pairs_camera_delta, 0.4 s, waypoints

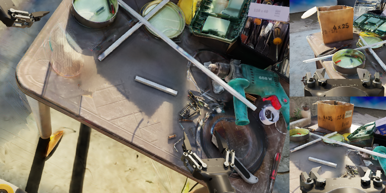R 132 88 815, -18 -71 68, 97 -1 25, 78. L -257 -232 827, 55 -34 76, 57 82 -5, 71. Camera 853, 27 -34 -90

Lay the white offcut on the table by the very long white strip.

R: position x=+26 y=+15 z=+11 rotation rx=-2.2 ry=-0.8 rz=-5.8 grip=-11 | L: position x=+40 y=+25 z=+13 rotation rx=-3.0 ry=-1.1 rz=+7.6 grip=-14
